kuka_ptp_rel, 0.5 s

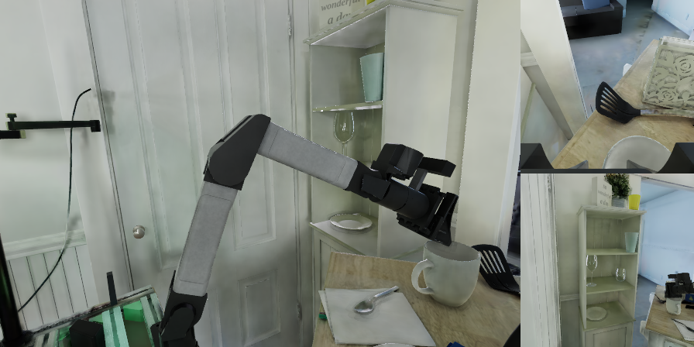R joints -20 111 85 -1 0 0, 524 -191 119, 84 -31 -45, -34 -94 0, 43. Camera -77 -435 389, 52 83 -20, 84 -54 -4

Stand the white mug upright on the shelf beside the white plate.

PTP_REL {A1 -0.11, A2 1.59, A3 -1.64, A4 3.35, A5 -0.12, A6 -0.06}
GRIP(46.0)
